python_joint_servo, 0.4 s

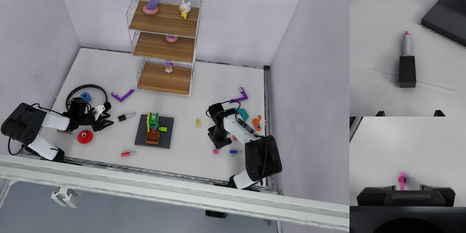R joints 28 80 51 -58 0 83, 203 -291 77, 4 3 -100, 82 57 5, 40. L joints -16 82 18 22 31 23, 273 235 46, 48 -65 -59, -81 -59 0, 42. Camera -390 -180 1202, 53 7 -84, 15 -99 1
right.servo_j([0.489, 1.394, 0.893, -1.011, -0.006, 1.449])
right.gripper.move(0.040)
left.servo_j([-0.273, 1.432, 0.321, 0.383, 0.539, 0.396])
left.gripper.move(0.042)

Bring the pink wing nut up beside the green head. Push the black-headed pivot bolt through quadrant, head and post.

right.servo_j([0.477, 1.412, 0.864, -1.007, 0.000, 1.489])
right.gripper.move(0.039)
left.servo_j([-0.277, 1.425, 0.330, 0.376, 0.542, 0.397])
